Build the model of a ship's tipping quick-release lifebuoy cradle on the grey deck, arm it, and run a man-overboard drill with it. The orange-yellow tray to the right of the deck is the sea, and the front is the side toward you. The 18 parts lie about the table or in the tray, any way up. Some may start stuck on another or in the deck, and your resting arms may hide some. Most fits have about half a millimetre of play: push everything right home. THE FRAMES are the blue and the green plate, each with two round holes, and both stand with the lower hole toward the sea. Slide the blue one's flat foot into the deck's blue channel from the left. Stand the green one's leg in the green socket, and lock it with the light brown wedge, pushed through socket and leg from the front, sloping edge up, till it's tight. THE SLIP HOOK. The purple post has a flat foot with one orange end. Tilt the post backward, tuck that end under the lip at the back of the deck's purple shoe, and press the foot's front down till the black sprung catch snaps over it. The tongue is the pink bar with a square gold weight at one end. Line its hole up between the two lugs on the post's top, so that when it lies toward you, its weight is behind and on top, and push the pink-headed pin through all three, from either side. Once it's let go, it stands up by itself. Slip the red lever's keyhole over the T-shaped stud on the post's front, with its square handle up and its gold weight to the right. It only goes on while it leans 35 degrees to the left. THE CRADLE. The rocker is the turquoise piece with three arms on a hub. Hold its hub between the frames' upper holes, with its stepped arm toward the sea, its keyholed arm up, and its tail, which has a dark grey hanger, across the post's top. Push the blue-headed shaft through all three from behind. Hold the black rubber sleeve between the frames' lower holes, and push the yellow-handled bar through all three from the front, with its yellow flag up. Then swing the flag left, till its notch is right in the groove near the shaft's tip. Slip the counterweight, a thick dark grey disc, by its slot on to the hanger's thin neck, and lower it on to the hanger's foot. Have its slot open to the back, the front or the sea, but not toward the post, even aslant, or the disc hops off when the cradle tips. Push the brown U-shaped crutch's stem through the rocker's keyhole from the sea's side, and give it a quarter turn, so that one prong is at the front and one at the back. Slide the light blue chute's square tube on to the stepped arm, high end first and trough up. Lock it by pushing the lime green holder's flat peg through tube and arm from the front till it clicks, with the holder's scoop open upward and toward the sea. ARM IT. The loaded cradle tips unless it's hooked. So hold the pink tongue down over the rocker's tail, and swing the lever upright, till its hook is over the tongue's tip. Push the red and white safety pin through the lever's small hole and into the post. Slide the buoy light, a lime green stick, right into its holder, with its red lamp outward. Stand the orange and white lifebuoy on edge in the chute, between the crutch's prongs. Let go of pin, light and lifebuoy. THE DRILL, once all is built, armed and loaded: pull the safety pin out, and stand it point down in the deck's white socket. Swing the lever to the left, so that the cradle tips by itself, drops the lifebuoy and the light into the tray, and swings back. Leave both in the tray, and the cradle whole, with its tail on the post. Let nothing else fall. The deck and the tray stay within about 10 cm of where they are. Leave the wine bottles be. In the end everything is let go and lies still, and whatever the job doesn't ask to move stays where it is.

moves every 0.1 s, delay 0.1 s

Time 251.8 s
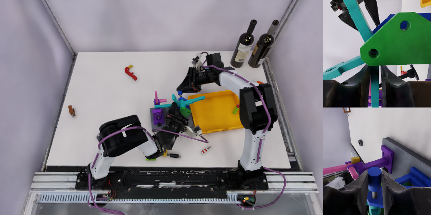C560 R516712399414548516549587506020 L513706376540506591494600496012

R499500503
R500501502
R500501502
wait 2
R500501498
R501501495
R501501490
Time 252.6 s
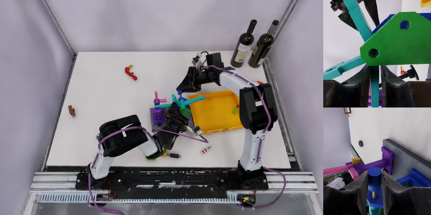C560 R516712399414548516549587506020 L513706376540506592494600496012

R502501485
R503500480
R503500478
R502500482
R502500486
